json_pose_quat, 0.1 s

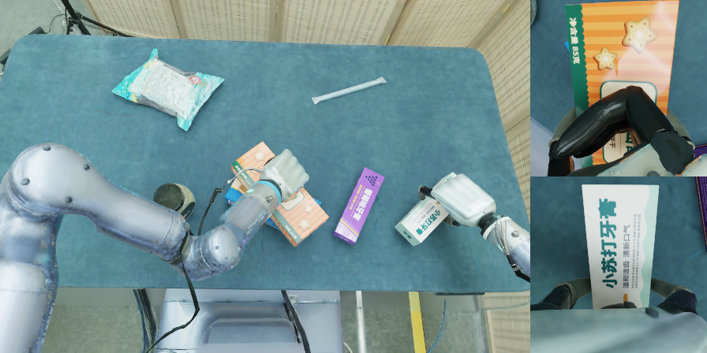R 354 -422 66, -3 0 -100, 75 66 -2, 56, tips -7 92 118, -24 142 137, -25 77 86, -40 78 73, -56 70 69. L 373 -52 113, -8 11 -99, 63 -76 -14, 87, tips 11 75 130, 25 150 141, 32 71 98, 44 75 81, 57 70 67. Camera 145 -2 822, 35 -3 -94, 1 -100 4
{"right": {"position": [0.354, -0.422, 0.066], "rotation": [0.011, -0.411, -0.912, 0.006], "gripper": 0.056, "thumb": [-0.007, 0.092, 0.118], "index": [-0.024, 0.142, 0.137], "middle": [-0.025, 0.077, 0.086], "ring": [-0.040, 0.078, 0.073], "little": [-0.056, 0.070, 0.069]}, "left": {"position": [0.373, -0.052, 0.113], "rotation": [0.067, -0.939, -0.338, 0.017], "gripper": 0.087, "thumb": [0.011, 0.075, 0.130], "index": [0.025, 0.150, 0.141], "middle": [0.032, 0.071, 0.098], "ring": [0.044, 0.075, 0.081], "little": [0.057, 0.070, 0.067]}}

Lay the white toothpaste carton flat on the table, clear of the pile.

{"right": {"position": [0.354, -0.420, 0.057], "rotation": [0.011, -0.406, -0.914, 0.001], "gripper": 0.010, "thumb": [-0.007, 0.091, 0.119]}, "left": {"position": [0.370, -0.054, 0.112], "rotation": [0.067, -0.943, -0.325, 0.016], "gripper": 0.043, "thumb": [0.011, 0.074, 0.130]}}
